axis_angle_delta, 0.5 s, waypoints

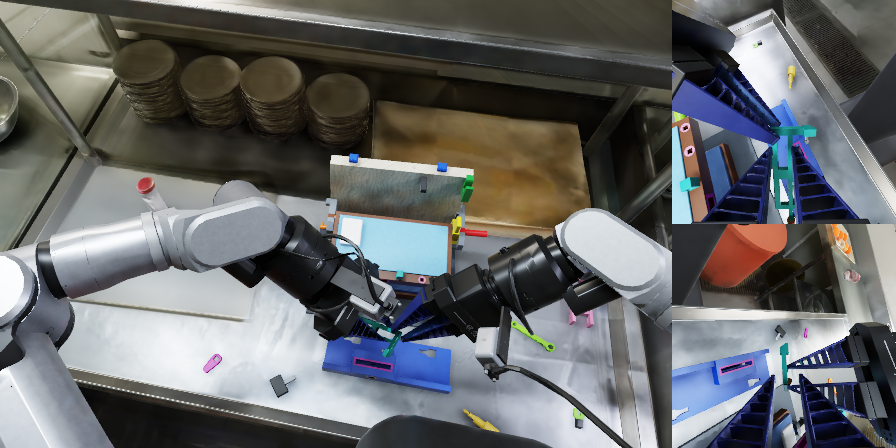R 320 -2 182, -43 71 -56, 17 67 72, 26. L 323 25 171, -18 -71 -68, -92 37 -15, 21. Camera 95 54 851, 50 10 -86, 19 -98 0

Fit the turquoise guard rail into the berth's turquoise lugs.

right position: -0.4 0.7 -0.6; rotation: -0.43 0.83 0.36 0.1; gripper: 2.6
left position: 0.0 0.0 0.0; rotation: -0.80 0.55 -0.25 0.1; gripper: 0.0
